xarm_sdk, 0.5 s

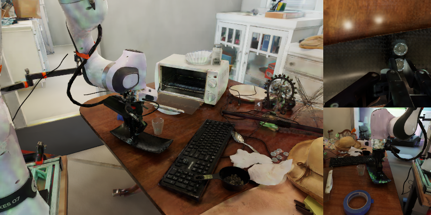R 364 252 28, -8 0 -100, -43 90 3, 17. Camera 226 -481 542, 30 84 -46, 94 -34 -1
arm.set_servo_cartesian([364.4, 252.3, 27.9, 178.3, -4.2, -154.7])
arm.set_gripper_position(161)

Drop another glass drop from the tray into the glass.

arm.set_servo_cartesian([429.7, 265.4, 92.1, 179.8, -0.5, -154.9])
arm.set_gripper_position(0)
